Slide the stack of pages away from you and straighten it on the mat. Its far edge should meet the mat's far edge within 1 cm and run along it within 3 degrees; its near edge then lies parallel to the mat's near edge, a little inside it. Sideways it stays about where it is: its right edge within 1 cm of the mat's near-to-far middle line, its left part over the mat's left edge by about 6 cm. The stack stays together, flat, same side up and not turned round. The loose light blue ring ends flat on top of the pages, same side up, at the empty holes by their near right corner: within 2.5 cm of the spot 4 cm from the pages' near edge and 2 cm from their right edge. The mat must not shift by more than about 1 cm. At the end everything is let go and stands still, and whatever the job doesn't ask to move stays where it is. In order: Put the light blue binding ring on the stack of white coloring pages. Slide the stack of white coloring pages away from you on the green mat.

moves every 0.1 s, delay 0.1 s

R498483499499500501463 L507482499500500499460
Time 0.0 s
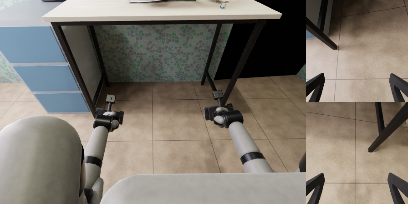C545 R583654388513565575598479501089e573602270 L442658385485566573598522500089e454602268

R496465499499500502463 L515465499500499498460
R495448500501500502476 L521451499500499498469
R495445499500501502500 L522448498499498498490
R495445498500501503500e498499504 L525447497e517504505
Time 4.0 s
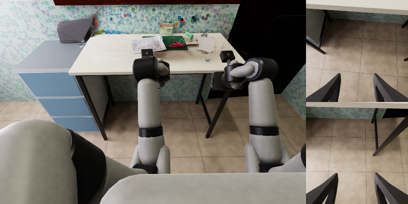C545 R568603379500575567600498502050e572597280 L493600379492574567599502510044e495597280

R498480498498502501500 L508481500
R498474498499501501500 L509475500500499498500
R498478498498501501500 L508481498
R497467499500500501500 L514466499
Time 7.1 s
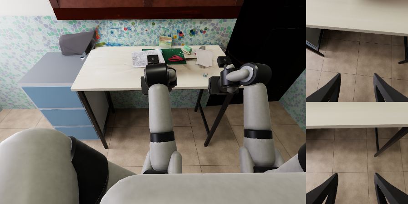C545 R566608378500577564600500500050e568599279 L499605378492574567599500511044e501597276

B519497500
B520497500
B520497500
B520497500
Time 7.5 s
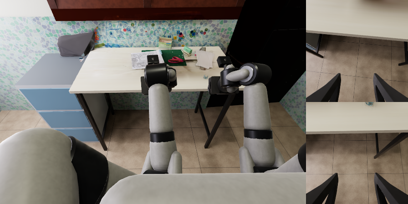C545 R566608378500577564600500500050e568599279 L499605378492574567599500511044e501597276

B520497500
B519497500
B519497500
B519497500
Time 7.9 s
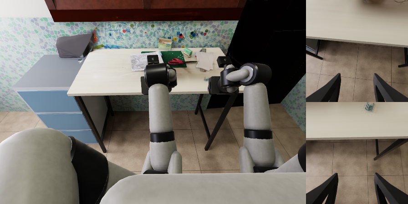C545 R566608378500577564600500500050e568599279 L499605378492574567599500511044e501597276

B519497500
B519497500
B519497500
B520497500
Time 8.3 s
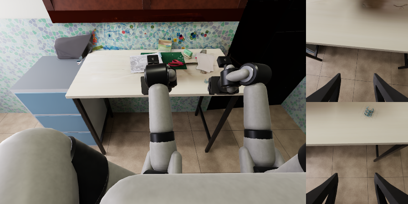C545 R566608378500577564600500500050e568599279 L499605378492574567599500511044e501597276

B520497500
B520497500
B520497500
B519497500
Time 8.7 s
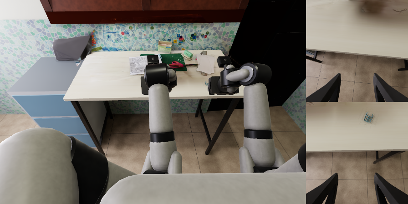C545 R566608378500577564600500500050e568599279 L499605378492574567599500511044e501597276

B519497500
B519497500
B519497500
B519497500
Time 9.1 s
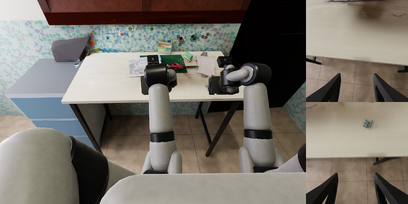C545 R566608378500577564600500500050e568599279 L499605378492574567599500511044e501597276

B519497500
B519497500
B520497500
B520496500
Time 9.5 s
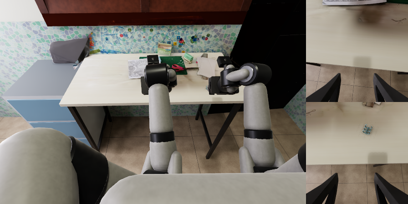C545 R566608378500577564600500500050e568599279 L499605378492574567599500511044e501597276

B520496500
B520497500
B519497500
B519497500
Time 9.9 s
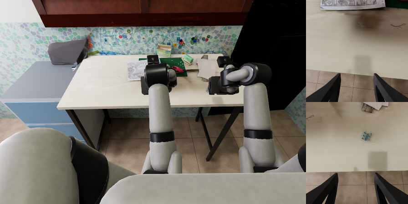C545 R566608378500577564600500500050e568599279 L499605378492574567599500511044e501597276

B519497500
B519497500
B519497500
B519497500
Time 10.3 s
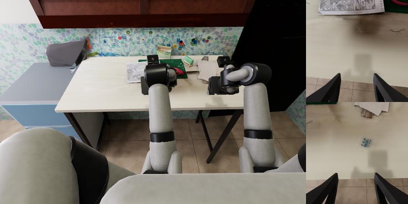C545 R566608378500577564600500500050e568599279 L499605378492574567599500511044e501597276

B519497500
B520497500
B520497500
B520497500
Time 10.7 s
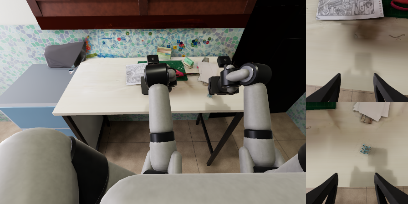C545 R566608378500577564600500500050e568599279 L499605378492574567599500511044e501597276

B520497500
B519497500
B519497500
B514497500
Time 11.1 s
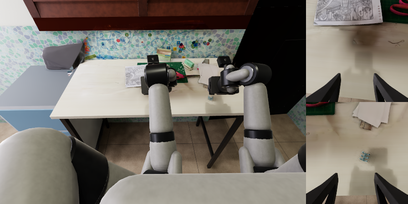C545 R566608378500577564600500500050e568599279 L499605378492574567599500511044e501597276

B509498500
B505499500
hold
hold
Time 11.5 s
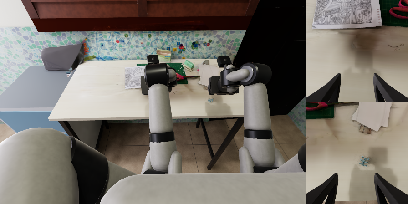C545 R566608378500577564600500500050e568599279 L499605378492574567599500511044e501597276

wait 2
R503508505499505500500
R506516511498510500500
R506525515497514502500
R504526515497514502500
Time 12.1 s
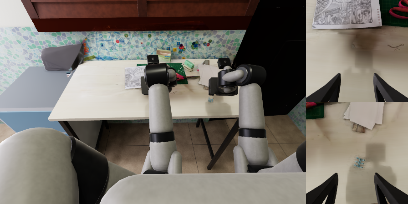C545 R569613381507578562600499491050e564599280 L499605378492574567599500511044e501597276

R501520511498510502500
R501516508498509502500
R503515507499509501500
R501516505499508502500
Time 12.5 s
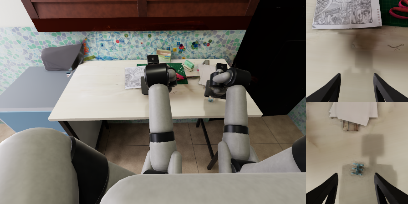C545 R570621385514580558597500476050e554598283 L499605378492574567599500511044e501597276

R500512504499507502500
R501511503499506501500e479494505
R499507502499503501500e482495504
R496505502500502502500
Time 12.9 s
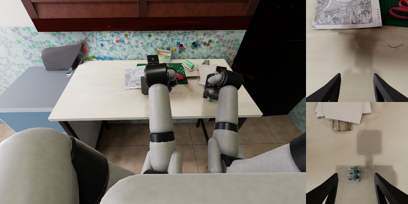C545 R572626386520581555595499467050e547597285 L499605378492574567599500511044e501597276

R498507502499503502500
R500509501499504501500
R501508501499504500500
R499505502500503501500e482493504
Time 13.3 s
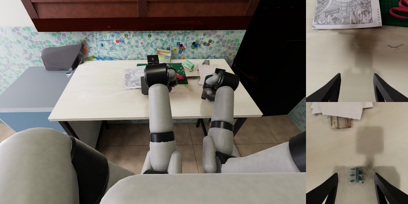C545 R571629387521582553593500464050e543596286 L499605378492574567599500511044e501597276

R500504501e484494503
R495500502
R497500501
R497500501
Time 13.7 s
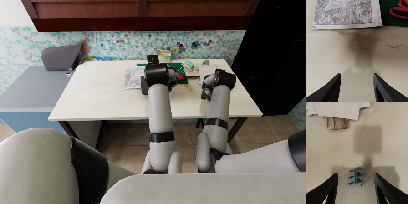C545 R572630387523582552592499462050e539594287 L499605378492574567599500511044e501597276

R498501501
R498500501
hold
hold
